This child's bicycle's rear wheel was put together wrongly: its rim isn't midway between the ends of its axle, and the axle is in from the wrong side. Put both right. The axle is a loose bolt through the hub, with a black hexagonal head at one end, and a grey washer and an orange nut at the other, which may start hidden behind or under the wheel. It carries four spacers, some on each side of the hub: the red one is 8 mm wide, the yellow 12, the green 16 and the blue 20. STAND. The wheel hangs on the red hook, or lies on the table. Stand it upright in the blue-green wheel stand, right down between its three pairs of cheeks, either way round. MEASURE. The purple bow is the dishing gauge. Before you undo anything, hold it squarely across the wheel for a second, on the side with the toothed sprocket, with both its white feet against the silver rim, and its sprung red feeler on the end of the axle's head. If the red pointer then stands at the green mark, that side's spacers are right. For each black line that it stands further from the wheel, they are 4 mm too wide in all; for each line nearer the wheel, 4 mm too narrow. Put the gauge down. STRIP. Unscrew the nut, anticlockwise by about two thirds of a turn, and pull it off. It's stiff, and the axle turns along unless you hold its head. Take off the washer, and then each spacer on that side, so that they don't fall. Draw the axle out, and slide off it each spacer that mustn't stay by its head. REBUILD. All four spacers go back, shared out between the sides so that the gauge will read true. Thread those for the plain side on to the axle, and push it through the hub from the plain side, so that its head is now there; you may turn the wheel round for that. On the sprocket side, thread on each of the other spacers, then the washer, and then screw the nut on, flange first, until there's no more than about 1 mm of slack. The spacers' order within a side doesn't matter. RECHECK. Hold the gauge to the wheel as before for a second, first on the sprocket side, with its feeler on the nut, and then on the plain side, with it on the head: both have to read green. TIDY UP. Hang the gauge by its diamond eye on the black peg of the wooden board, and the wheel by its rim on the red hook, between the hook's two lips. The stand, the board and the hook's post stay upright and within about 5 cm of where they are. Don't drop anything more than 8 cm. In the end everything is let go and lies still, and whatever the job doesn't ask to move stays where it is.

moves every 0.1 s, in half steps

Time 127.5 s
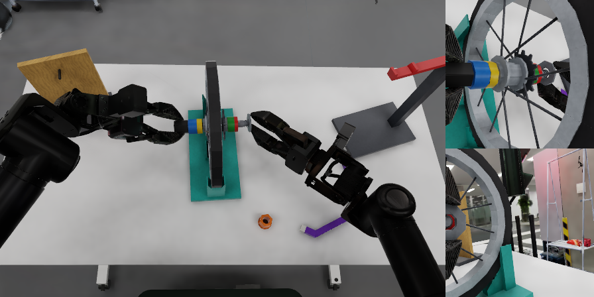C564 R527676356424510564501599486041e600652237 L487677350571567523506527404028e409634255

R512500501
R508500500
R504500501
hold
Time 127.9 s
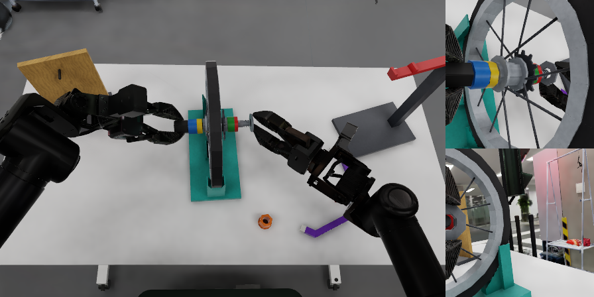C564 R528676356424510564501599486041e600652237 L487677350571567523506527404028e409634255

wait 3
R504500499500502500490
R505500497
R497502497
R490502498
